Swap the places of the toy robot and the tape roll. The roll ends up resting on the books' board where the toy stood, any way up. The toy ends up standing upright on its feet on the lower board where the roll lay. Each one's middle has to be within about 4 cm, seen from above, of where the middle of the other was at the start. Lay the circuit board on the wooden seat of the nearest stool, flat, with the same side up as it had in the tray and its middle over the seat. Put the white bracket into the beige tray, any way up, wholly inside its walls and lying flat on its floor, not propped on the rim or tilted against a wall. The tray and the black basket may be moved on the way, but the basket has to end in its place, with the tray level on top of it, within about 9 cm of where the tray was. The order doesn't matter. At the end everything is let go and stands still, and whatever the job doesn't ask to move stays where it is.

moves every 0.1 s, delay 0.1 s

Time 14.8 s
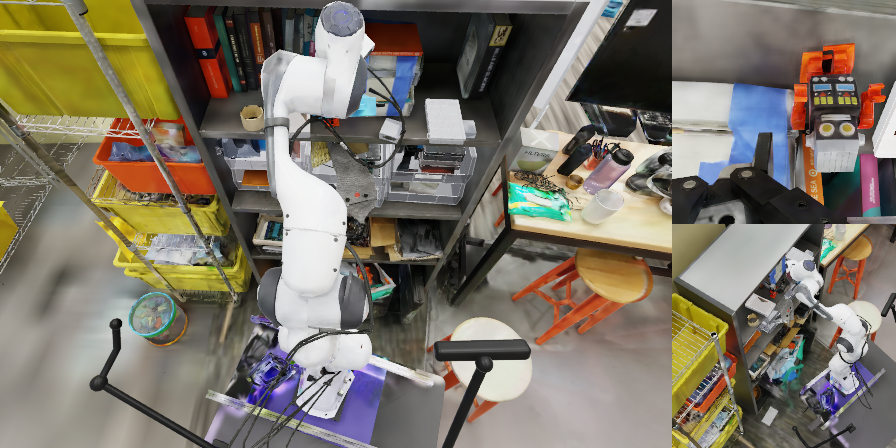C557 R497655449495587549400500490082e487666317

R497515512
R497515511
R499512509500499500500
R499509506
R499508505
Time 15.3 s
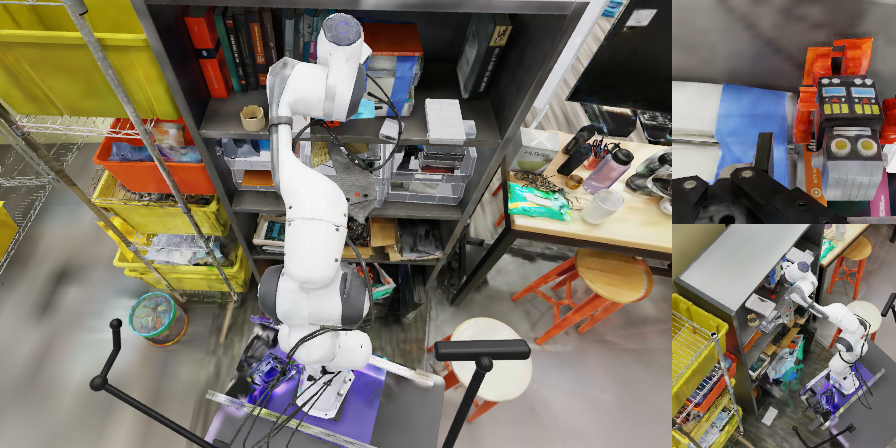C557 R496661453494587549401500489082e488666318

R499507505
R499506504
R498505503
R498506504
R499506504
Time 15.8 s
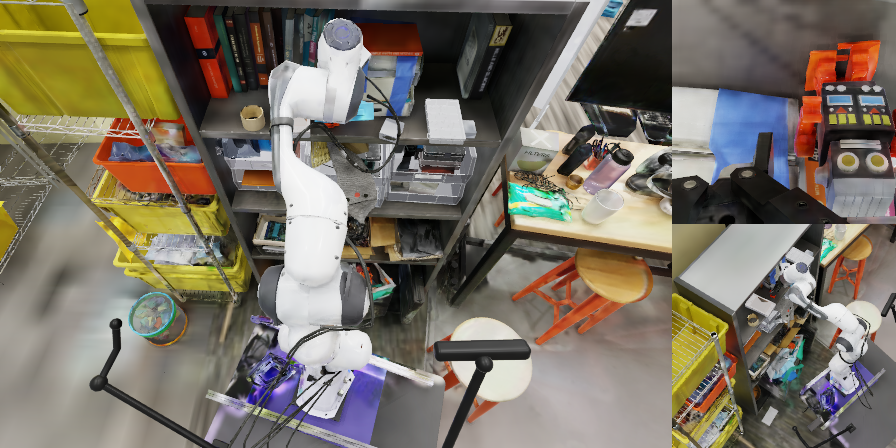C557 R496665456494587549401500489082e488666318

R499505502
R499502501500500500460
R499500500500500500460
R499499500500500500460
R499500500500500500460
